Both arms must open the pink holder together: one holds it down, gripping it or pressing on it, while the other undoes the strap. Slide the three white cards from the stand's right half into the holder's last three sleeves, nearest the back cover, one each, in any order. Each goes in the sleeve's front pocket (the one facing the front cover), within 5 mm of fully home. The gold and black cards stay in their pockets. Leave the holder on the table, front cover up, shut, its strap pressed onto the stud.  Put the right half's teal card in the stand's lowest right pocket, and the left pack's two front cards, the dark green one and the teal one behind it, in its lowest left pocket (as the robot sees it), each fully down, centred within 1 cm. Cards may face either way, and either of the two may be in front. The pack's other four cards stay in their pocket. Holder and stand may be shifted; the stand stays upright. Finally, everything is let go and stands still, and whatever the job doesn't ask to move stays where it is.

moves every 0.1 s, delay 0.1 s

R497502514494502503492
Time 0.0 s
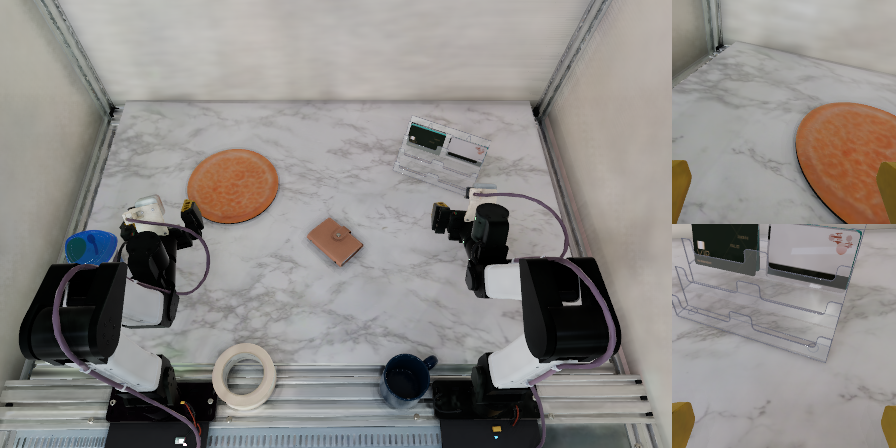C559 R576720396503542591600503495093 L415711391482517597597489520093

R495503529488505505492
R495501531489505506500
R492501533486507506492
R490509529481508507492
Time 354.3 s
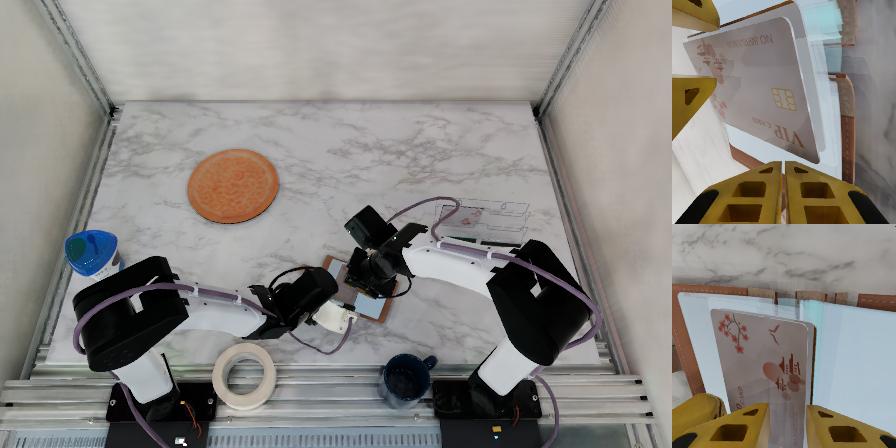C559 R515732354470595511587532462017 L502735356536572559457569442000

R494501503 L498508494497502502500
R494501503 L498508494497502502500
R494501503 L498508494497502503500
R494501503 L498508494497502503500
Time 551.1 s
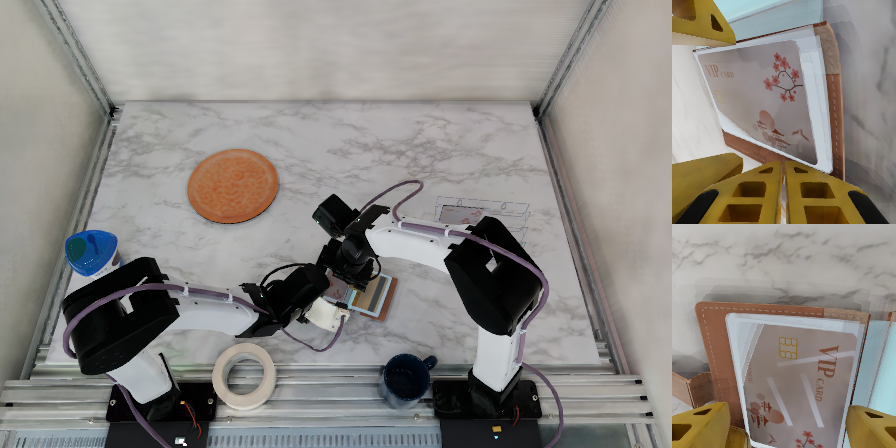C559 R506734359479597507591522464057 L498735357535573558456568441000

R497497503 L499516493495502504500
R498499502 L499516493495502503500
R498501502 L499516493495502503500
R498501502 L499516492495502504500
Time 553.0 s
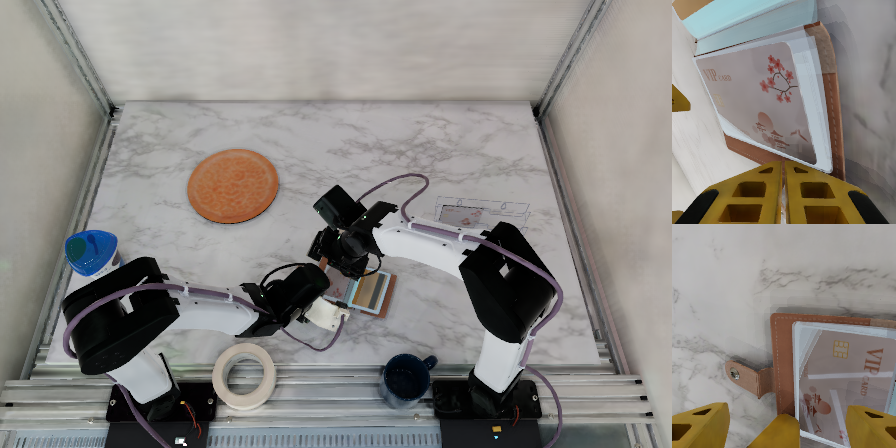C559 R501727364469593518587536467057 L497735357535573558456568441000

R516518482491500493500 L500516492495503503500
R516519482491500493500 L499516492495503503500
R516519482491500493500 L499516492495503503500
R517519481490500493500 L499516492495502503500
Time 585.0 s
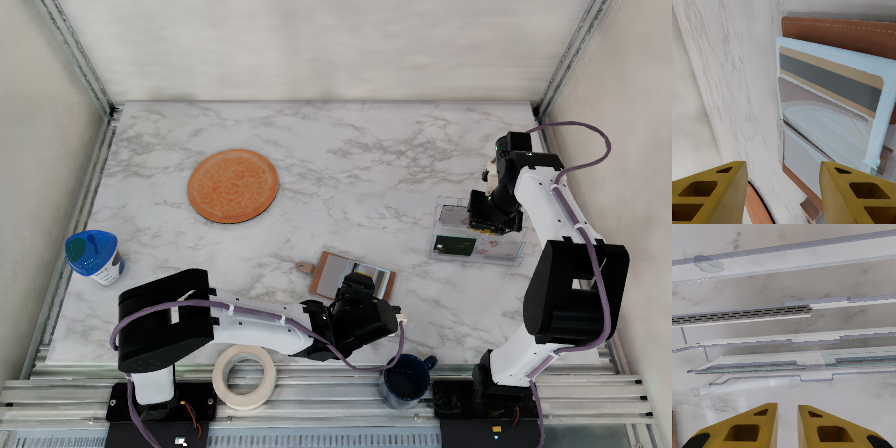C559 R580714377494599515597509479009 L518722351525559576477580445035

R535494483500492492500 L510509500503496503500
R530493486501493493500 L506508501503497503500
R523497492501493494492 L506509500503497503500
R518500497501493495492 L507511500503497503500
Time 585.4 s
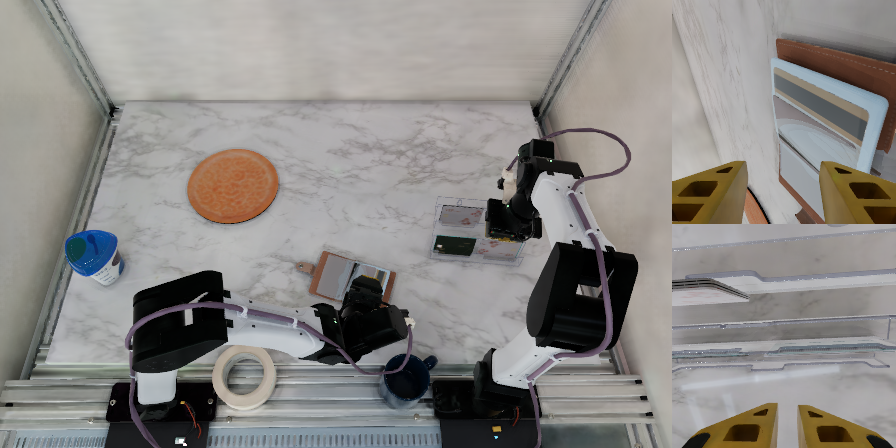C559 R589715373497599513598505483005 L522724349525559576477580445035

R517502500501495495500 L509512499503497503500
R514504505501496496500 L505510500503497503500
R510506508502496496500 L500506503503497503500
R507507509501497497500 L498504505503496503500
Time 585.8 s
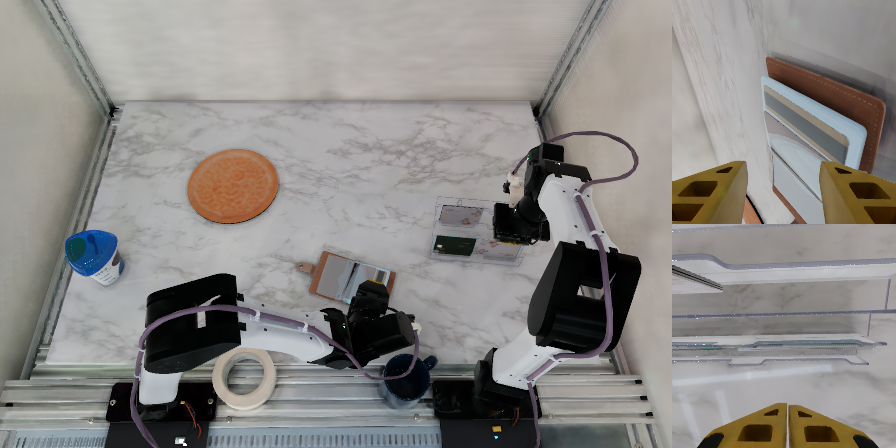C559 R592716371498599512599504486000 L525726348525560576477580445035

R507507510502497497500 L497503505503496503500
R507507511502498497500 L497504505503497503500
R507507511502498497500 L497505504503497503500
R507506510502498497500 L497505504502498503500
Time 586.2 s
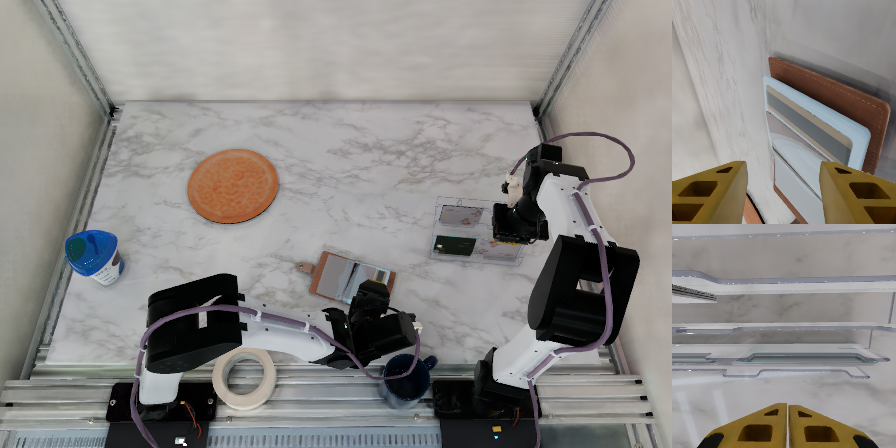C559 R592718373498599512599504487000 L525726348524559577477581445035

R506504508502498497500 L498502503
R506502506502499497500 L499499502
R506501505501499497500 L500498501
R505501504501499497500
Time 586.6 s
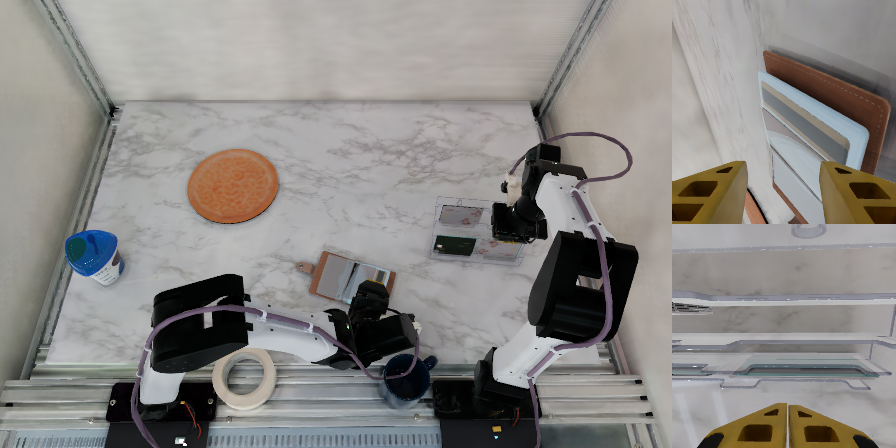C559 R593719374498599512599504487000 L524727349521558578476581446035

R505501504501499497500
R505500504501499497500
R505500504501499497500
R503500503
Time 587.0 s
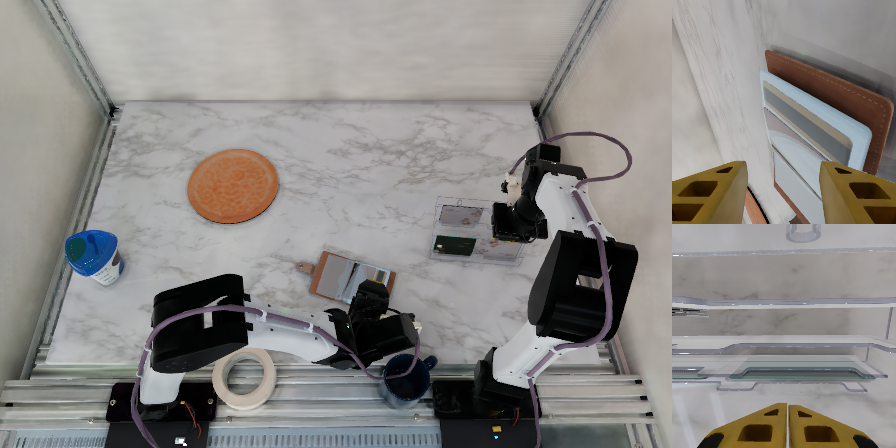C559 R593720374499599512599502487000 L524727349521558578476581446035

R502500502
R501499502
hold
hold
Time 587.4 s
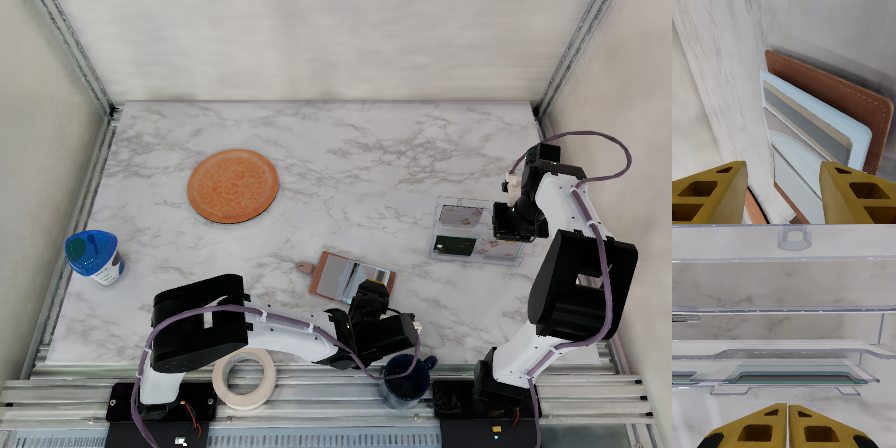C559 R594720375501599513599501488000 L524727349521558578476581446035

hold
R500501501 L489495501500500500495
R500502501499500501500 L478489501500500500495
R500504501 L466491504497506502486
R500504500498500501500 L459491506493512503489
R500503501 L460494510490518503484
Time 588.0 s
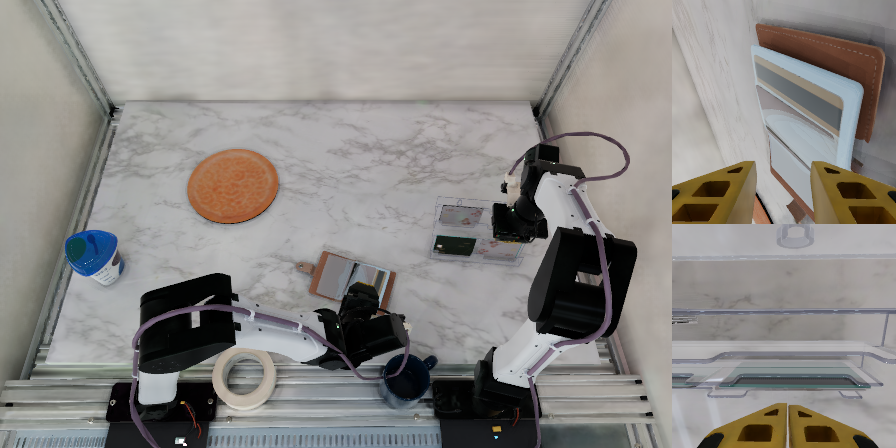C559 R594721375501599511599501488000 L517726349520560577473579445023

R500503501 L466498509489522503489
R501503501499500501500 L473502505488526503484
R501503501 L480504501489527502490
R501502501 L491502498492523500500
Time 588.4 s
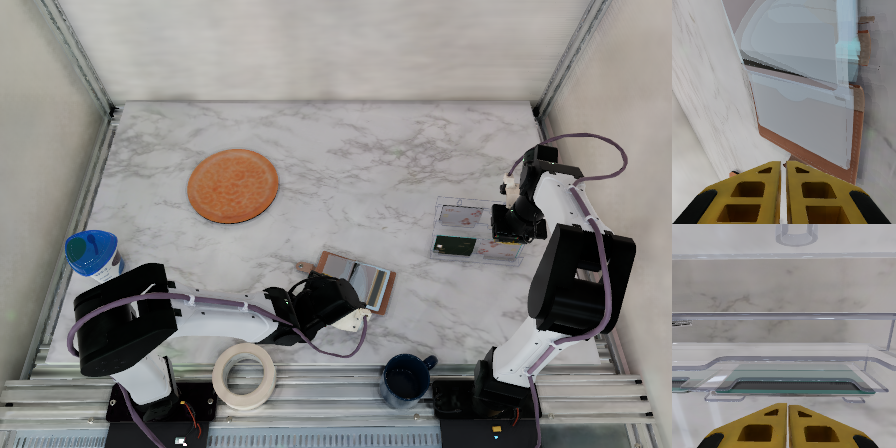C559 R594723375500600510599501489000 L501727355524570567461570440000

R501501501499500501500 L497504496495518498500
R501501501 L500506497497514497500
R501501502 L498506499499510496500
R501501502 L500502500500508495500
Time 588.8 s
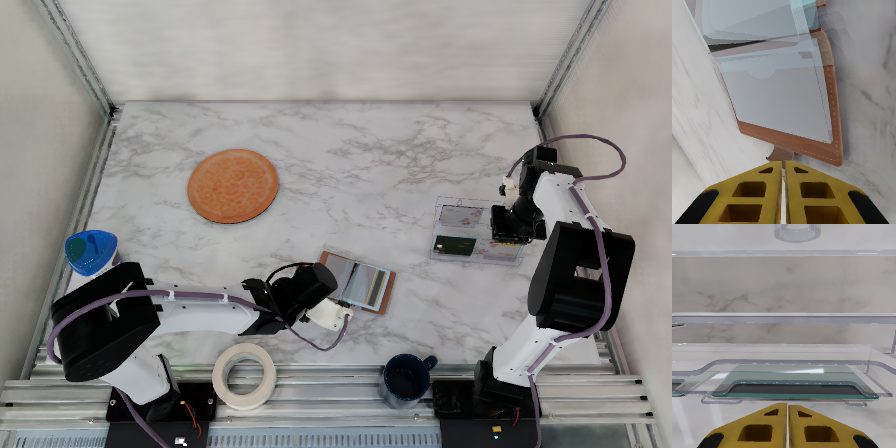C559 R594723375500600509599501489000 L496730356528575559452565441000

R501501502 L503499500501507494500
L504498501501507494500
L502499502501506494500
L501500502501505495500
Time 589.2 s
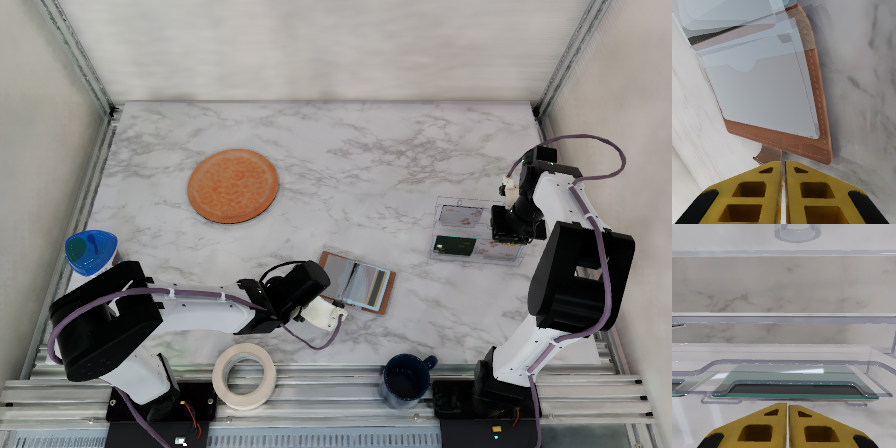C559 R594723375500600509599501489000 L494732357530576558451564441000

L501501501501505495500
L502502501501506495500
L502502499501506495500
L504500498501505495500
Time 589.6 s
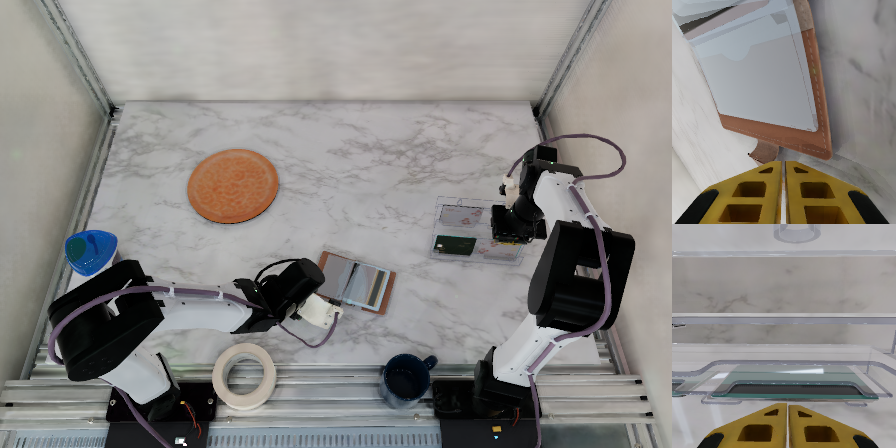C559 R595723375500600509599501489000 L493733358530575558452565441000

L506499497501505496500
L506498498501505496500
L506498497501505496500
L505499497501505496500
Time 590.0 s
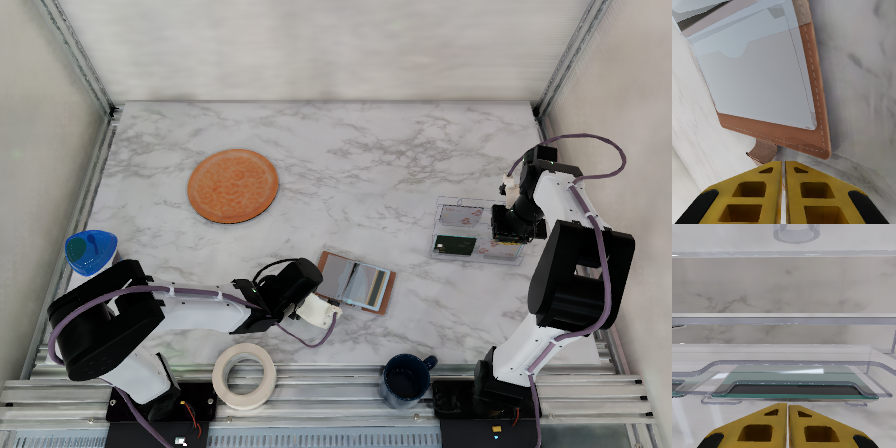C559 R595723375500600509599501489000 L493733358531575559452566442000

L505498498500504497500
L504497499500503497500
L504495501501502497500
L502496501
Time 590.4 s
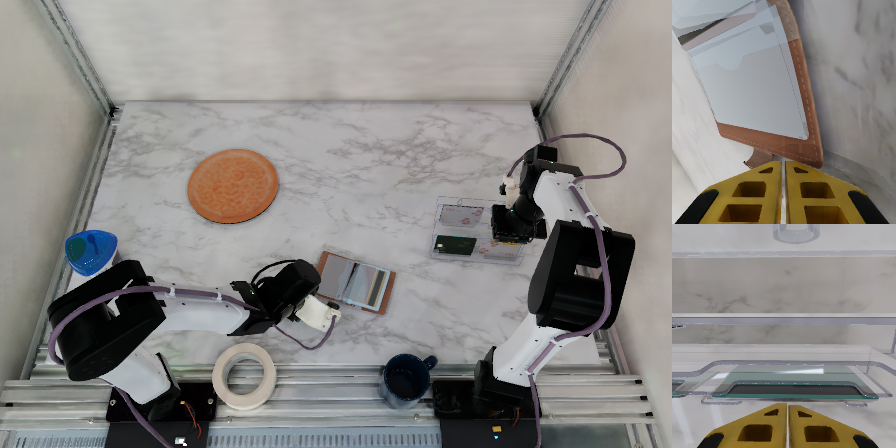C559 R595723375500600509599501489000 L494734357535574557451566444000

L500497500
L499498500
hold
hold
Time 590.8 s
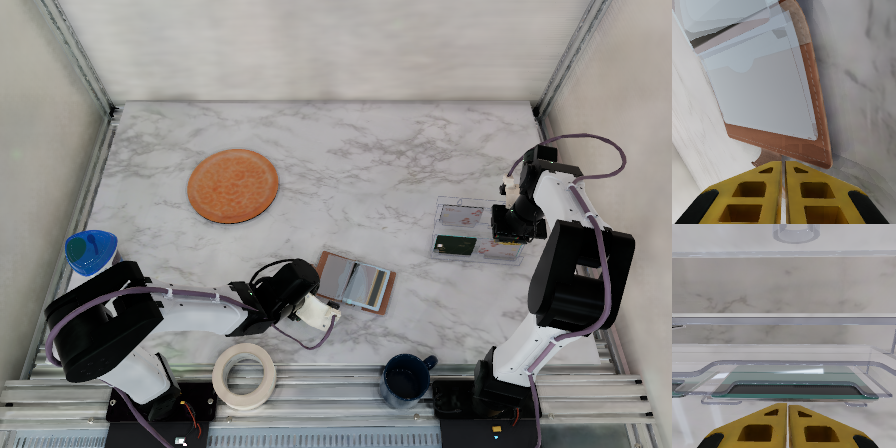C559 R595723375500600509599501489000 L494733357537573557451568445000

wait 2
R500501496
R499500491
R499500487499501501500
R498500483
R498499480
R498499479
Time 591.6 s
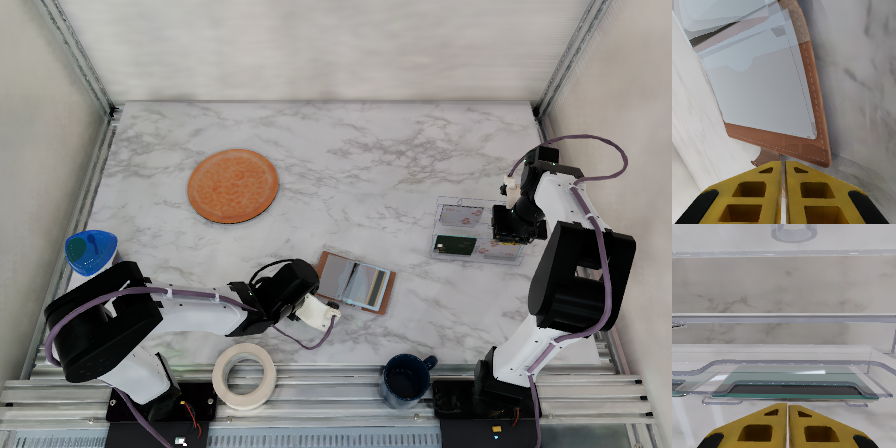C559 R595723375499599510599502489000 L494733357537573557451568445000

R497499478
R497499478497500500500
R497500478497500500500
R496500478497500500500
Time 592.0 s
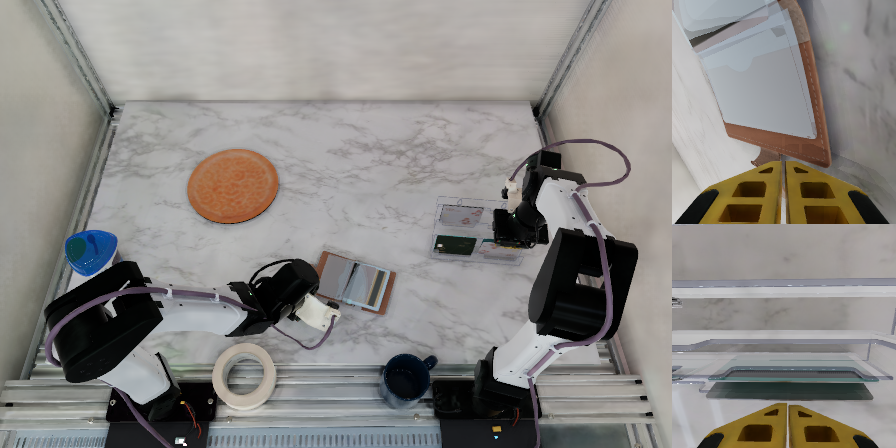C559 R595723372499599511599502488000 L494733357537573557451568445000

R497500480497500500500
R497500483497500500500
R497499486497500500500
R497499486497500500500
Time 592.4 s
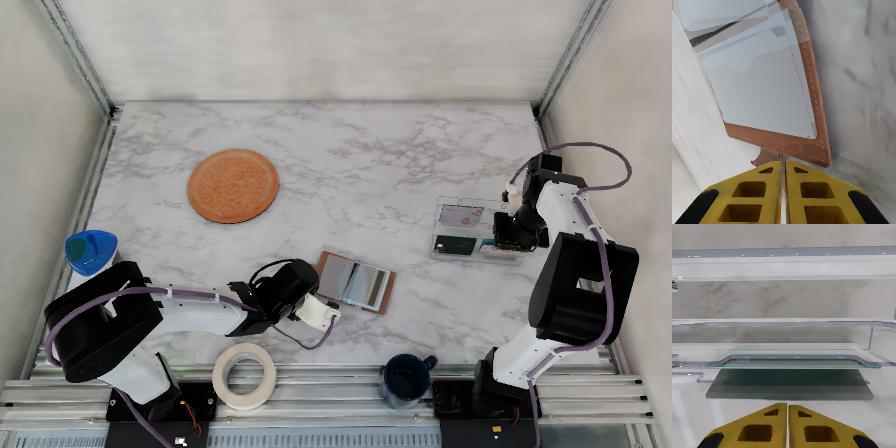C559 R595723371499599511599502488000 L494733357537573557451568445000

R500500500500500500500
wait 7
R499500495 L502502501499500501500
R499501490 L503505501
R499495488 L504506502498500502500
R499490487 L504508502498500503500
R498487490 L504509502498500503500
R498486492500506501514 L504509502498499503500
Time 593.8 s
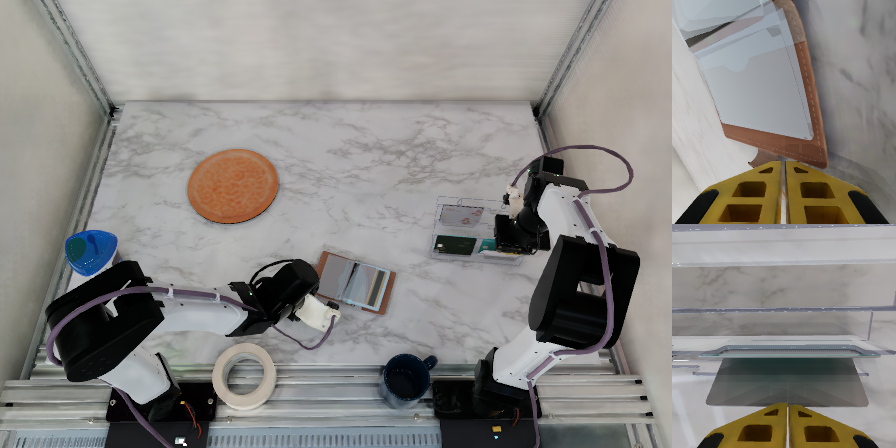C559 R595723369499599510599502488000 L494734357536574557451567444000

R497485494501513502506 L505507503498500503500
R498486496502521503500 L506507503
R498486498504527503500 L506508503498500502500
R498486499504530503505 L505509502498500503500
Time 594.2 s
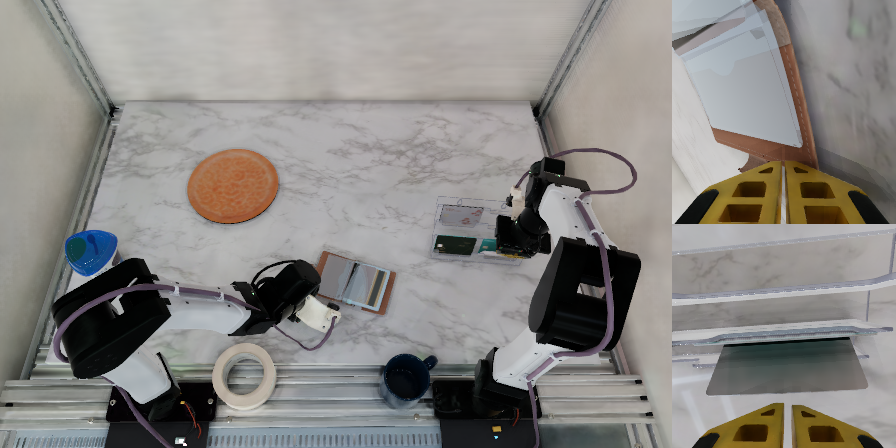C559 R595723367499600508598503478003 L494736357535575556450565444000

R498487499504531504505 L506509503498500503500
R497490499504532505506 L505508502498500503500
R497491499504533505500 L504508501498500502500
R496492499505533505500 L503508500498500503500
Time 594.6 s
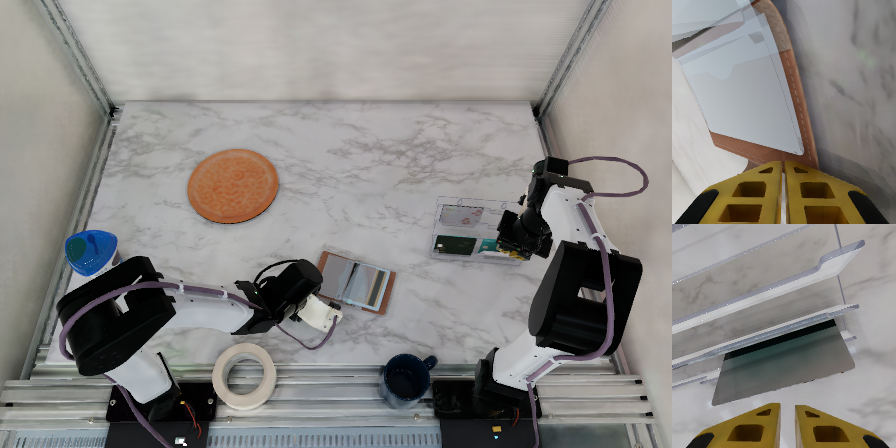C559 R596721368500599510588505453007 L494736358534575556449565443000

R496493500505533505500 L503508501498500503500
R496493501506533505500 L503508501498500503500
R496493503506533505500 L503508500498500502500
R496493503506533505506 L501508499498500502500
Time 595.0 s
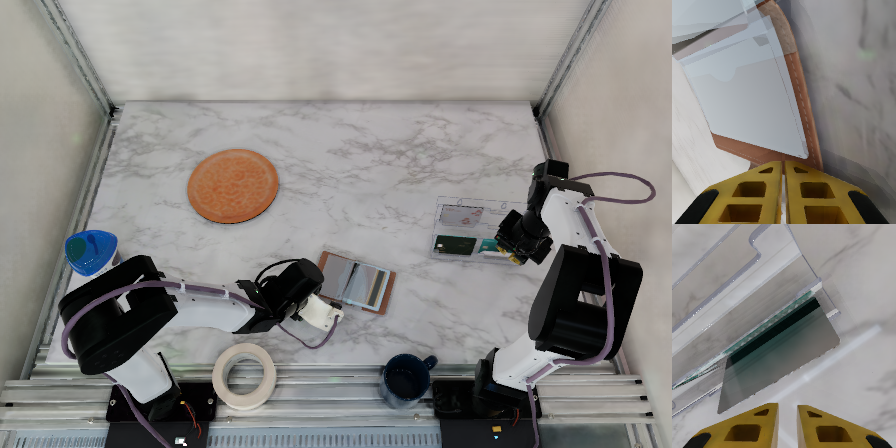C559 R595721367500600510571507430008 L495736358534575556450565443000

R497493504507533505506 L500508498498500502500
R497494504507532505505 L500507498498500502500
R496494504507532505500 L500507499498500502500
R497493505507533505500 L500507499498500502500
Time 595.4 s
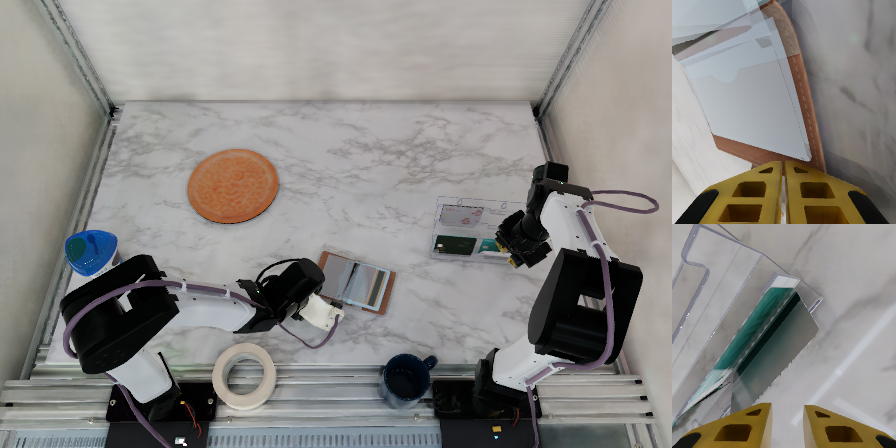C559 R596722367501599512548510413015 L495736358534575556450565443000

R497493505507533505500 L500507498498500502500
R496493505507533505500 L499508498498500502500
R496493504507532505500 L499508498498500502500
R496493504507532505506 L499507498498500502500
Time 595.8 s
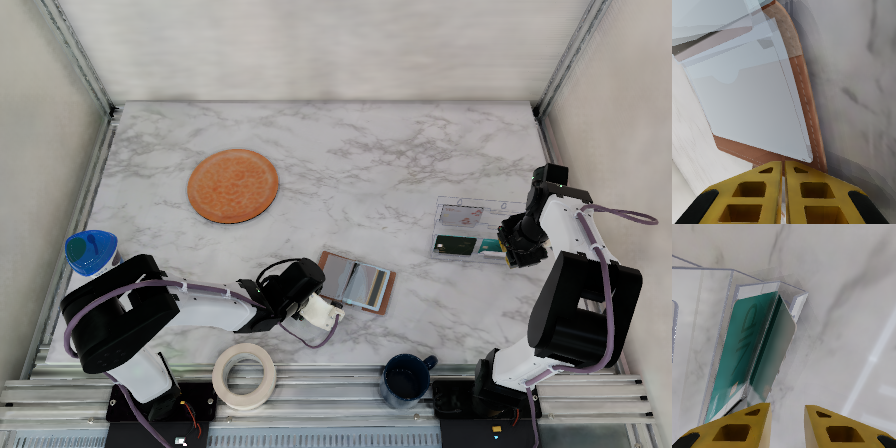C559 R596722367501599513520513403016 L495736358534575556450565443000

R497493504507532505506 L499508498498500502500
R496493504506524503500 L499508498498500502500
R496493504505516502500 L499508498498500502500
R496493504505509501500 L499508498498500502500
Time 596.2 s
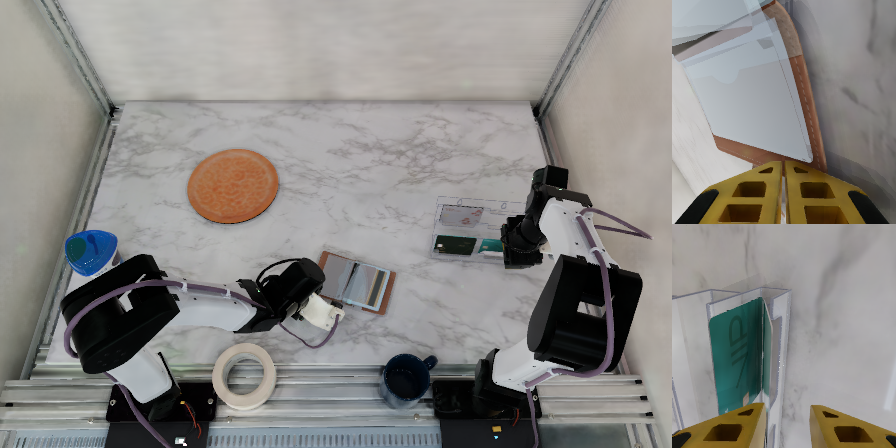C559 R597722367502599515494515401021 L495736358534575556450565443000

R497493503504505501500 L499507498498500502500
R496493503504503500500 L499507498498500502500
R496493502504503500500 L499507498498500502500
R496494502503502500500 L499508498498500502500
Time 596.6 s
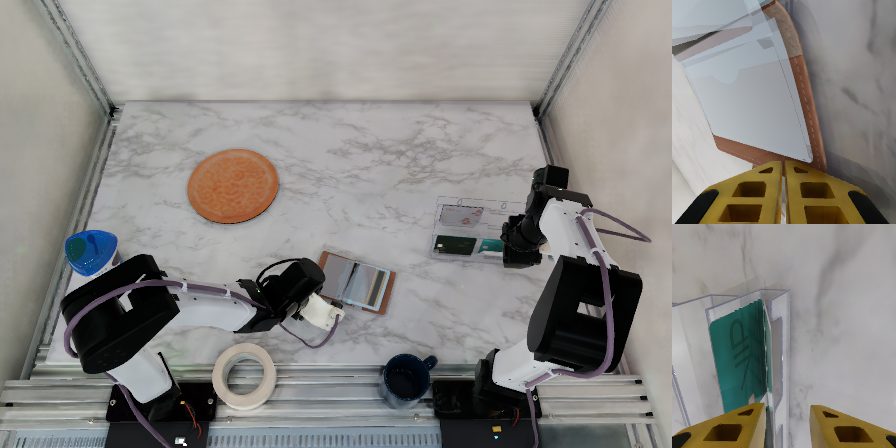C559 R597722368502599516489517402021 L495736358534575556450565443000

R497496502 L499508498498500502500
R498499501 L499508498498500502500
L499507498498500502500
L499507498498500502500
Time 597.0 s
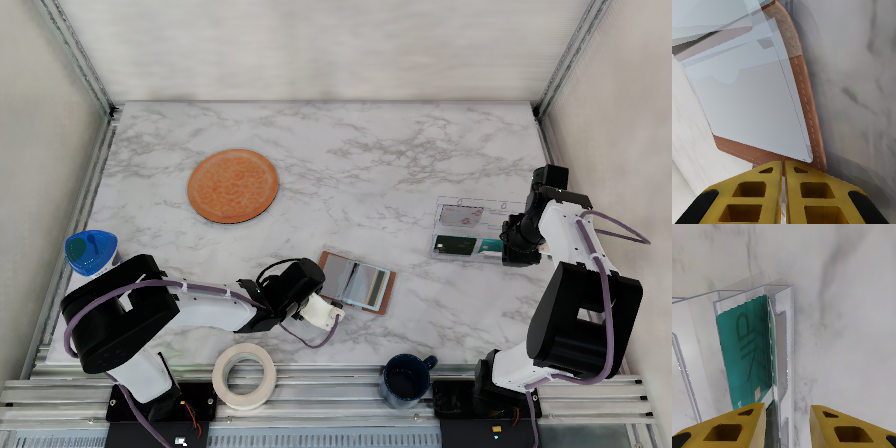C559 R596720368503598518487519403021 L495736358534575556450565443000

L499507498498500502500
R499504502499499501500 L499509498498500503500
R500508503497499501500 L499510498498500503500
R500511503496499502500 L499511498498500503500
R500513504495499502500 L498512497497500503500
R500512505496499502500 L498512497497500504500
R501510506496499501500 L498512497497500504500
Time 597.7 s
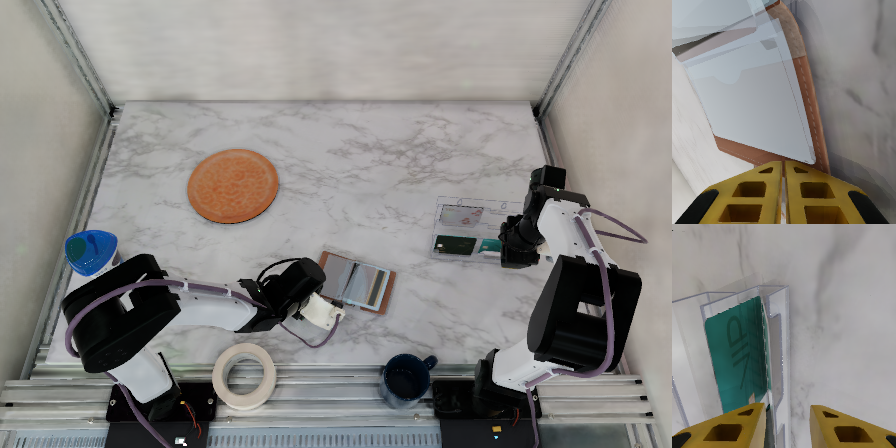C559 R596723368502599515487515402021 L496736359534575557450565443000

R501509507496500501500 L498512497497500504500
R501508507497500501500 L497512496497500503500
R502505508 L497512496497500503500
R502502507 L497512495497500503500
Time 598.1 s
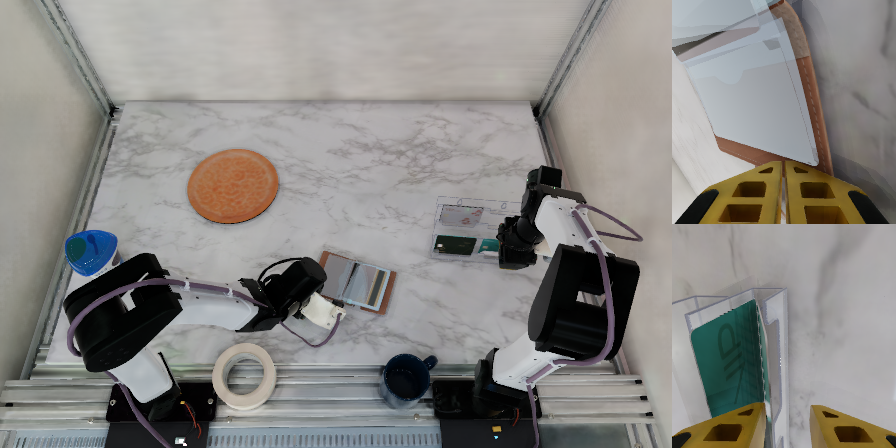C559 R596726368501599512488512402021 L496736359534575557450565443000

R501501506 L497512496497500503500
R501501506 L497512495497500503500
R501501506 L497512495497500503500
R501501505 L497512495497500503500
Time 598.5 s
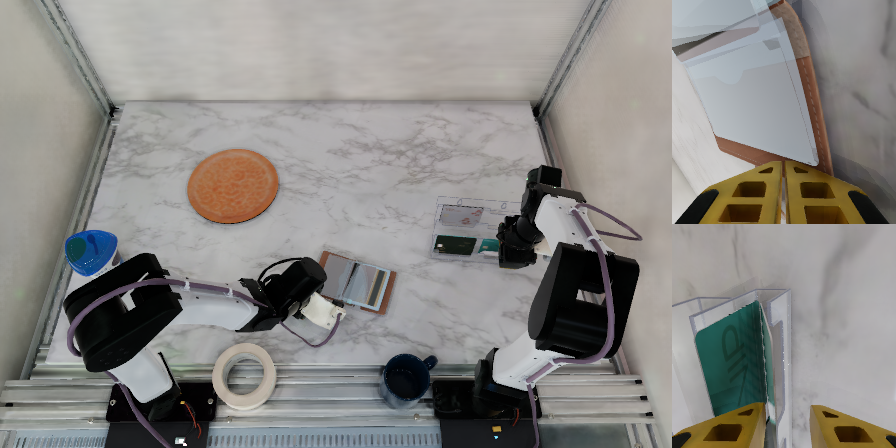C559 R596726369501599513487513402021 L496736359534575557450565443000

R501500502 L497512495497500503500
L497512495497500503500
L497512496497500503500
L497512496497500503500
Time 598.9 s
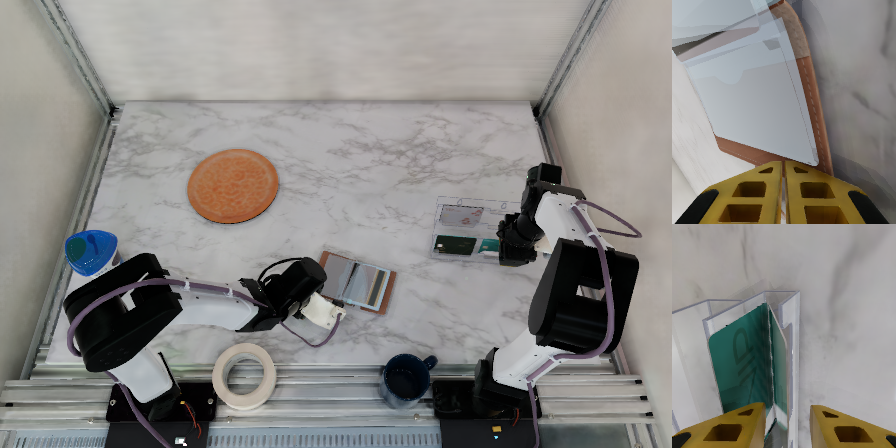C559 R596726370501599513487513402021 L496736359534575557450565443000

L497512495497500503500
R500501500499500500495 L497513494497500503500
R500500501499500500495 L498513493497500503500
R500500501499500500492 L498514492497500503500
R500500501499500500494 L498515492497500503500
R500500501499500500494 L498516492497500503500
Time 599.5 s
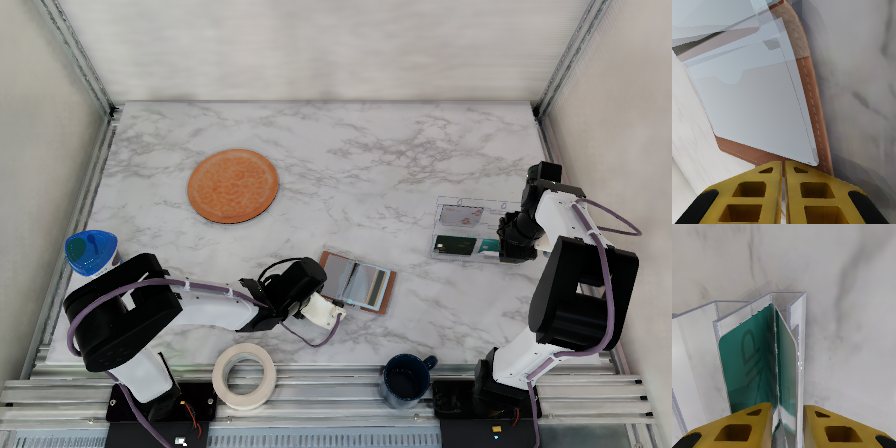C559 R597726371501599513487513402013 L496736359534575557450565444000

R499500501 L498517491496500503500
R499500501499500501491 L498517491496500503500
R499500501499500501493 L498517490496500503500
L498517490495500503500
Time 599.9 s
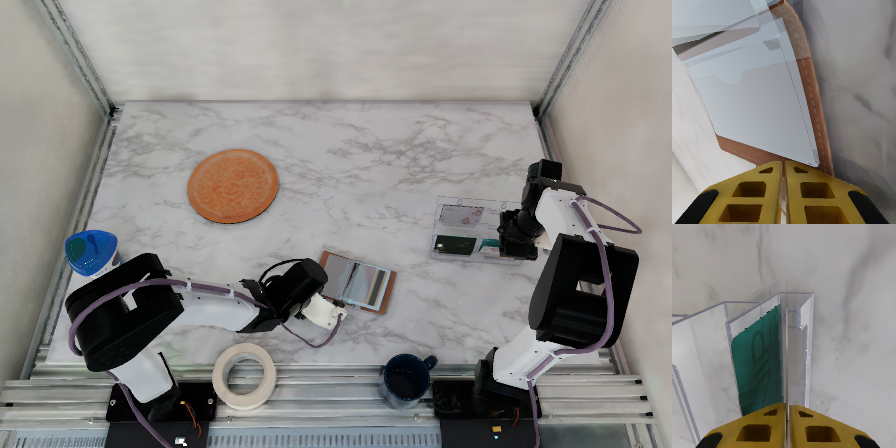C559 R597726372501599513487513402001 L496736359533574558450566444000

R498501498 L498517490495500503500
R499501497 L498517490495501503500
R499501497 L498517490495501503500
R499501497 L498517490495501503500
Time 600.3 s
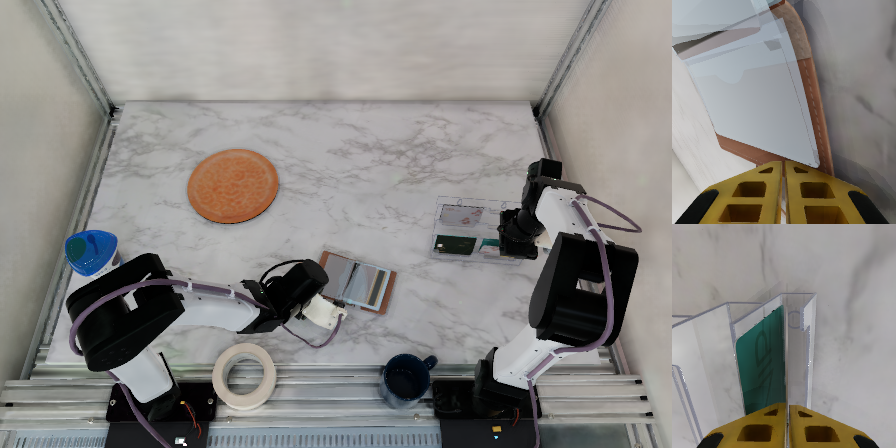C559 R597726373501599513487513402000 L496736359532574559450566444000

R499501497 L498517490495501503500
R499501497 L498517490495501503500
R499501497 L498517490495501503500
R499501497 L498517490495501503500
R499501498 L498517490495501503500
R499501498 L498517490495501503500
R499501498 L498517490495501503500
R499501498 L498517490494501503500
R499501498 L498517490494501503500
R499501498 L498517490494501503500
R499501498 L498517490494501503500
R499501498 L498517490495501503500
R499501498 L498517490494501503500
R499501498 L498517490494501503500
R499501498 L498517490495501503500
R499501498 L498517490494501503500
R499501498 L498517490494501503500
R499501498 L498517490494501503500
L498517490494501503500
L498517490495501503500
L498517490495501503500
L498517490494501503500
L498517490494501503500
L498517490494501503500
R500488497 L497517489494501503500
R500475495 L496517489494501503500
R500463496 L496517488494501503500
R502453502505500499500 L495517488494501503500
